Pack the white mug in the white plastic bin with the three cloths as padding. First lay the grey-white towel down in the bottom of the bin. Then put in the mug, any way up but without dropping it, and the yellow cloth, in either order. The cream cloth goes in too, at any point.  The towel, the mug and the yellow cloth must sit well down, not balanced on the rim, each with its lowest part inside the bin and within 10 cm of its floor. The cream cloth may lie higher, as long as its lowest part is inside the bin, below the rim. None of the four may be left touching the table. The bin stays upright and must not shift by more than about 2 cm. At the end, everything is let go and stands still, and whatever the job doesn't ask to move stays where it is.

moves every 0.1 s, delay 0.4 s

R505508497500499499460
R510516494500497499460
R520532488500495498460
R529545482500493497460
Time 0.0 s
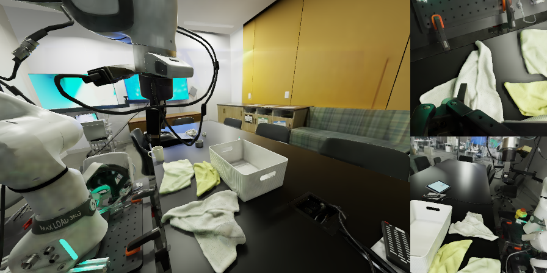C517 R464526344480596522488476596089e360444311

R538560476499490496470
R544569473499489496480
R548575471499487496490
R549577471499487496500
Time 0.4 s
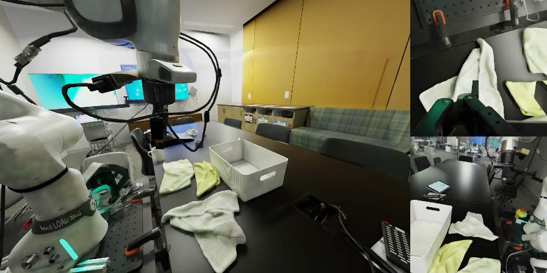C517 R467531343481596522486475596060e363443312

R550578470498486496500
R551578470498486496500
R554576471498487496500
R557576471498487495500
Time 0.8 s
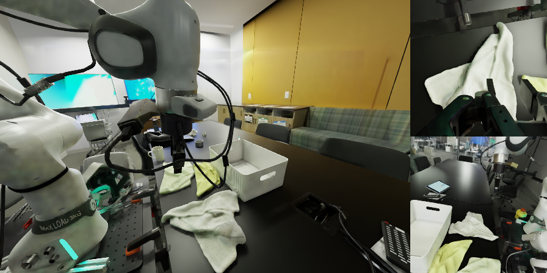C517 R479549335484597521475476594035e379438314

R558575470498487495500
R557575469497487496500
R551567472497488496500
R546559475497490497500
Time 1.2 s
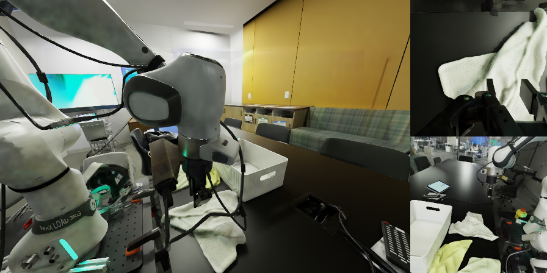C517 R491572327487597519462478590035e404436320

R536543482498492497500
R529530487499494497500
R521516492500497497500
R516506496501498497500
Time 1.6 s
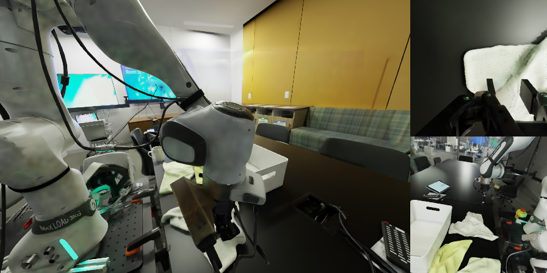C517 R503592320489598516452481585035e430442330

R512500498
R510498499
R508498499
R508498500
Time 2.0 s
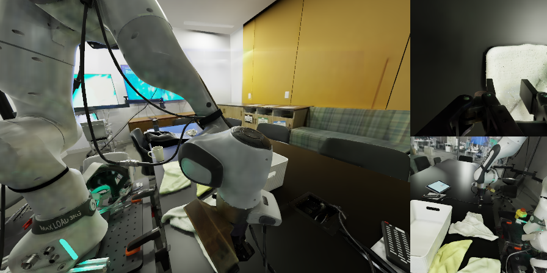C517 R509602316488598513447482583035e442449333

R506498499
R504499499
R502499500
hold
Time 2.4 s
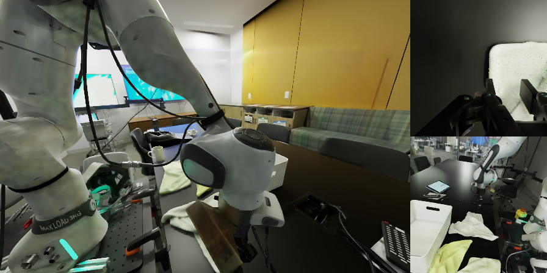C517 R510602316489598514446482582035e443450333

hold
hold
hold
hold
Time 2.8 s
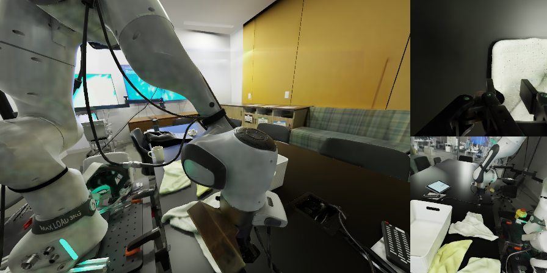C517 R512601315491598515446483582035e443450332

R498508501
R497517502
R495531503
R493544503
R492547502
R493546501
R497536500
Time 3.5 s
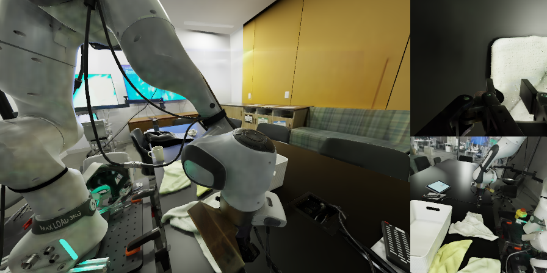C517 R512603316492598515446483582035e444451333

R501527500
R503520500
R503516501
R502511500
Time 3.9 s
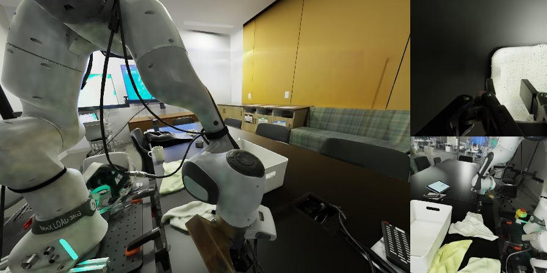C517 R509615318491598515446483582035e451456333

R502508499
R501506499500500501465
R501507499500500501465
R501507499500500501467
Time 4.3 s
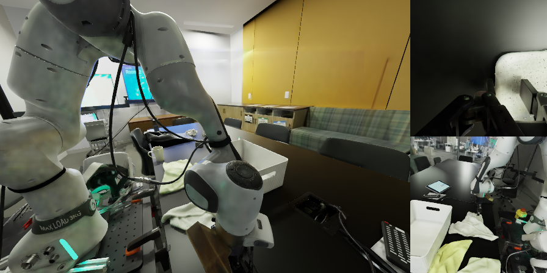C517 R509621318491598515446483582035e455460334

R498510500500500501477
R495511503500500502488
R495510503499499502491
R496509501499499502491
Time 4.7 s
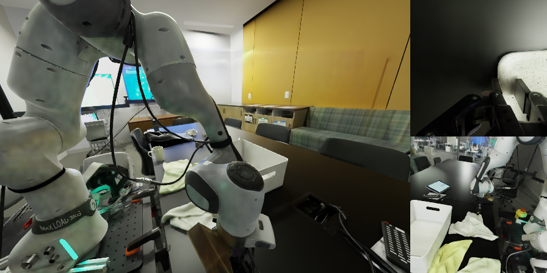C517 R510621318492599515446483583017e455461333

R496508501499499502491
R496508501
R496508501
R496508501
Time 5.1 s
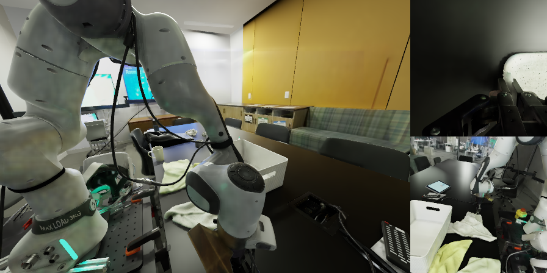C517 R510621318492598515447483583009e456461333

R496507501
R496507501
R496507501
R496507501
R496507501
R496507501
R496507501
R496507501
R496507501
R496507501
R496506501
R496505501
R496501502
R496497502498500502491
R496487504497500503491
R496477505496500503491
R495462509495501504491
R493448512495502504491
R489433517495503505491
R485422521495504505491
R480414527495504505491
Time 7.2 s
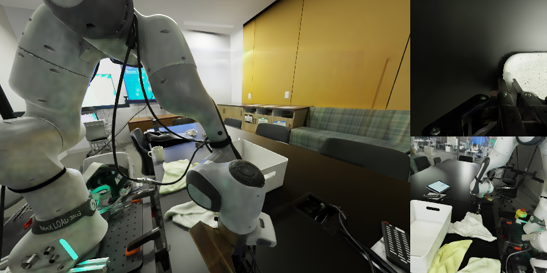C517 R511620318490599512446485583009e455460335

R476410532495504505491
R470409538495504505491
R466409541495505505491
R462412544495504505491
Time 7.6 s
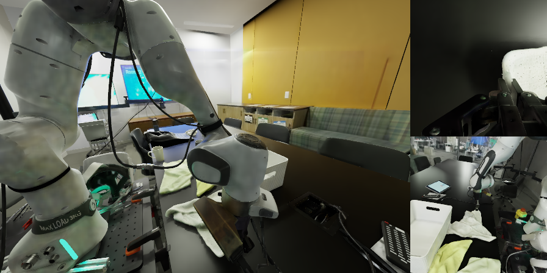C517 R512606322487599504447489584009e445453339

R460415545495504504491
R457420546495503504491
R456423547495502503491
R458424546495499502491
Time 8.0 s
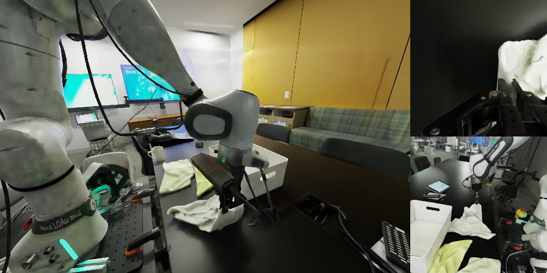C517 R509582334483599498448493585009e428442335

R462424544494496502491
R469423541493492501491
R476423538493488500491
R486423535492483499491
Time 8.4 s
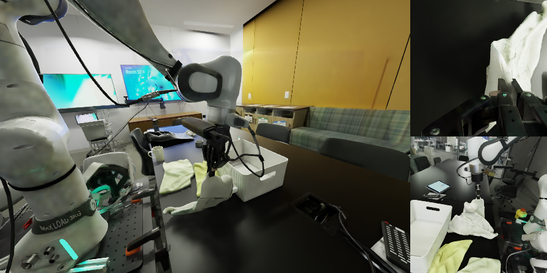C517 R500560351480598494449495586009e412436328

R494423533492480498491
R507426533492477497491
R517429533492473496491
R531437534492471495491
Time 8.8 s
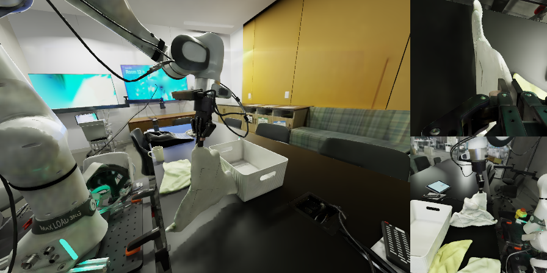C517 R492539367481598489440497580009e403435323

R541444535491470494491
R551455539491472493491
R558463542490473493491
R563472546490476492491
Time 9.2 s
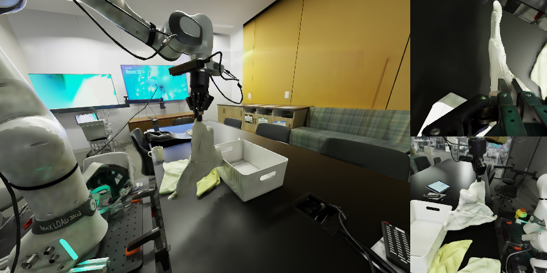C517 R493518380490598481422504562009e402435326

R567479549490478491491
R568485551491480489491
R570489553493482488491
R566492550494484489491
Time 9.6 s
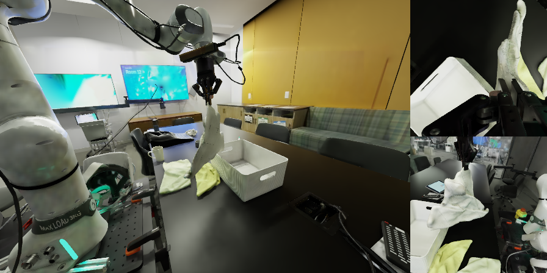C517 R506506395506597477407514535009e409436335

R562492546495486489491
R555491539495488490491
R549490533496490491491
R540488525496492492491
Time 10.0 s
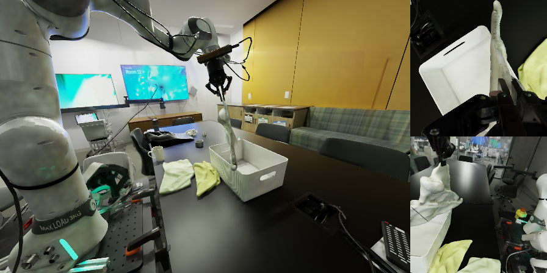C517 R524504411520594474404524513009e419441349

R534487519497494493491
R527487512497496494491
R522487507498497495491
R517487502498498495491
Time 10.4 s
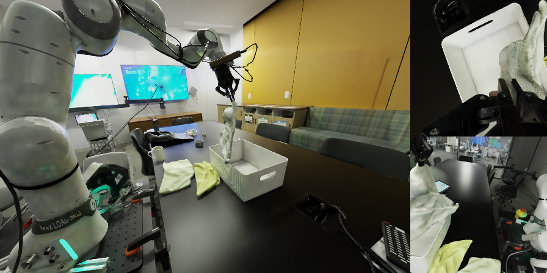C517 R537506424531592475405531500009e427449360

R513487499498499496491
R510487496498500496491
R509487495499500497491
R508488494499501497491
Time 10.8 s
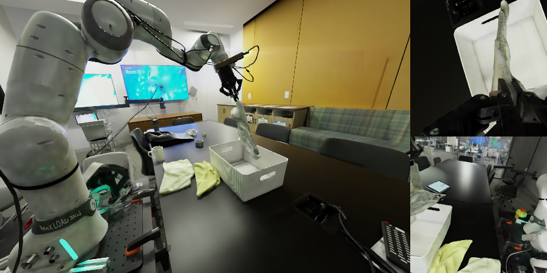C517 R543506430535591476406534494009e431453365

R507488494499501497491
R506490495
R503494496
R501497497
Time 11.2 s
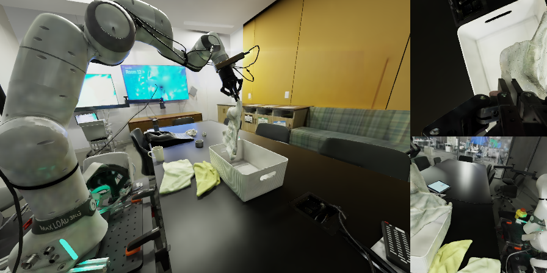C517 R544505430536590476407535493009e432454365

R499499498
R498500499
R498501499
R498501499
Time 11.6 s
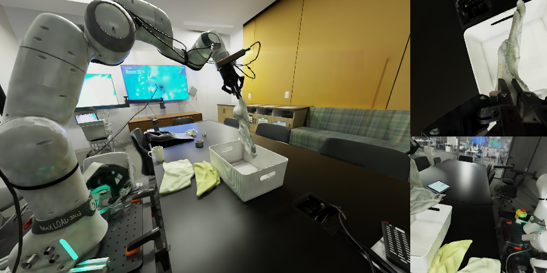C517 R546502429538589475408538493009e432454365

R498501499
R498501499
R498500499
hold
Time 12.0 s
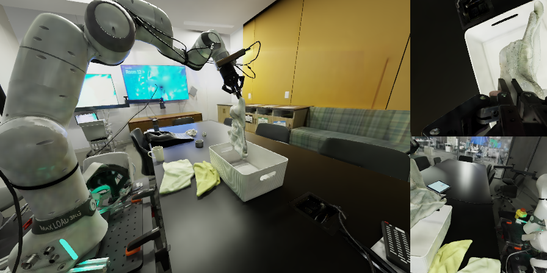C517 R547502429538589475408538493009e432454365

hold
hold
hold
hold
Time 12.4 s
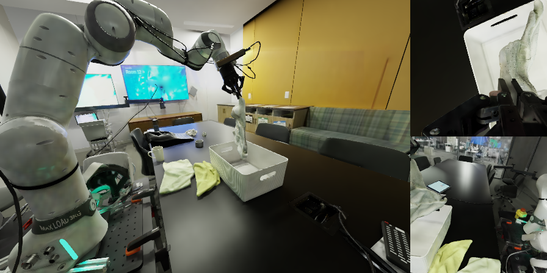C517 R546502429538589475408538493009e432454365

hold
hold
hold
hold
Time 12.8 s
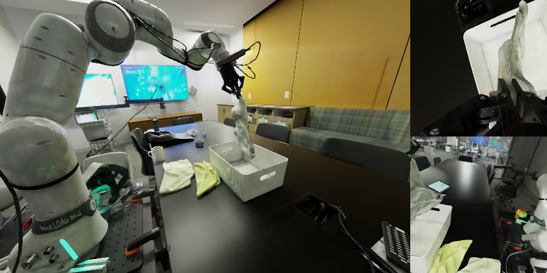C517 R546502429538589475408538493009e432454365

hold
hold
hold
hold
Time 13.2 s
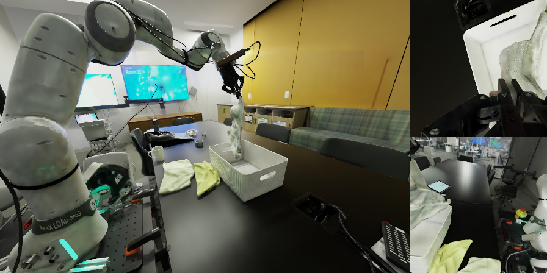C517 R546502429538589475408538493009e432454365

hold
hold
hold
hold
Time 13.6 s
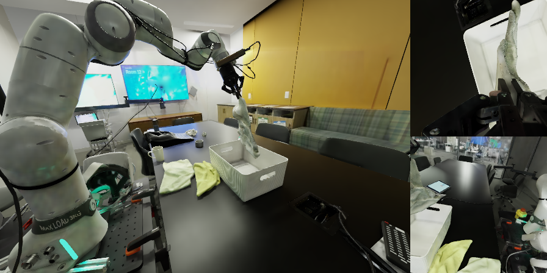C517 R546502429538589475408538494009e432454365

hold
hold
hold
hold
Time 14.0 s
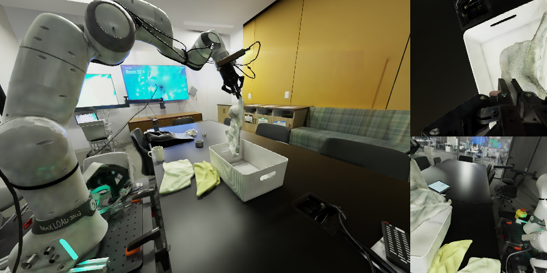C517 R546502429538589475408538494009e432454365

hold
hold
hold
hold
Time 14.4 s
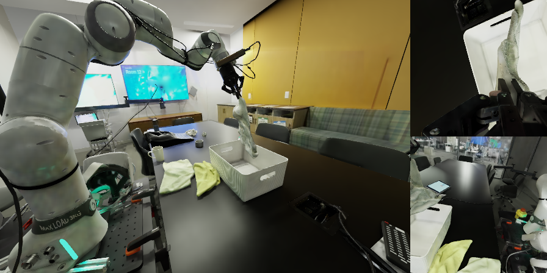C517 R546502429538589475408538494009e432454365

hold
hold
hold
hold
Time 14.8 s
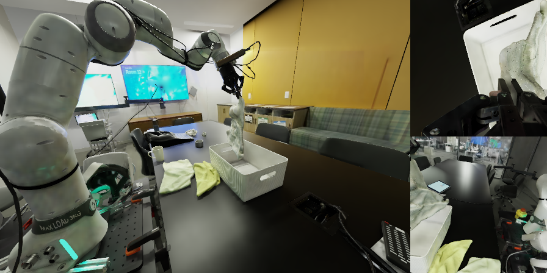C517 R546502429538589475408538494009e432454365

hold
hold
hold
hold
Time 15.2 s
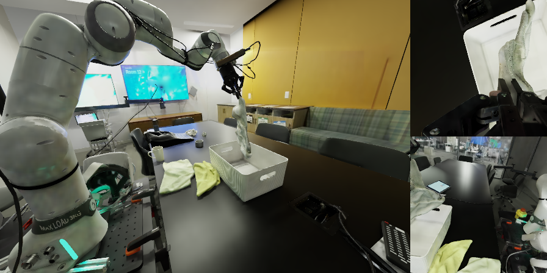C517 R546502429538589475408538494009e432454365

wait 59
R499511500500501503491
R497522499500501506491
R498543499500502507491
R500559500500501506491
R503577501500501505491
R505588504501501504491
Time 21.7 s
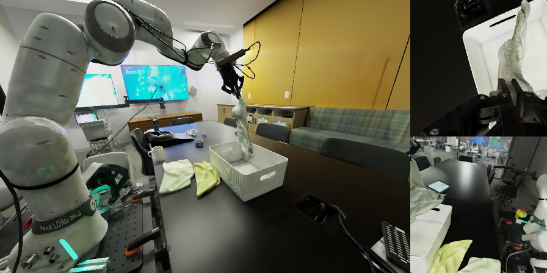C517 R545503429537589475407537494009e432454365

R506592505502502503491
R506593506503502503491
R525571505503500498491
R544550505503499493491
